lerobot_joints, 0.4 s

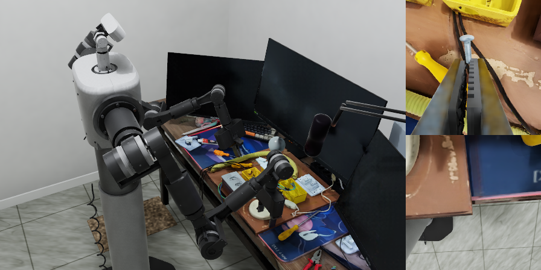R joints -70 76 99 -108 13 131 -6, 471 -416 97, -2 0 -100, 2 -100 0, 80. L joints 41 111 105 65 -8 -96 -140, 528 -42 120, 25 -30 -92, -91 -40 -11, 3. Camera -205 -1456 1307, 31 77 -56, 93 -37 0
{"right_j1.pos": -70.1, "right_j2.pos": 75.8, "right_j3.pos": 99.2, "right_j4.pos": -107.7, "right_j5.pos": 12.9, "right_j6.pos": 130.6, "right_j7.pos": -6.0, "right_grip.pos": 100, "left_j1.pos": 40.7, "left_j2.pos": 110.6, "left_j3.pos": 105.0, "left_j4.pos": 65.3, "left_j5.pos": -8.4, "left_j6.pos": -96.5, "left_j7.pos": -139.8, "left_grip.pos": 3}

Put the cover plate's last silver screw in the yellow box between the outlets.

{"right_j1.pos": -70.1, "right_j2.pos": 75.8, "right_j3.pos": 99.2, "right_j4.pos": -107.7, "right_j5.pos": 12.9, "right_j6.pos": 130.6, "right_j7.pos": -6.0, "right_grip.pos": 100, "left_j1.pos": 34.1, "left_j2.pos": 113.8, "left_j3.pos": 112.1, "left_j4.pos": 49.0, "left_j5.pos": -14.8, "left_j6.pos": -80.0, "left_j7.pos": -135.8, "left_grip.pos": 1}
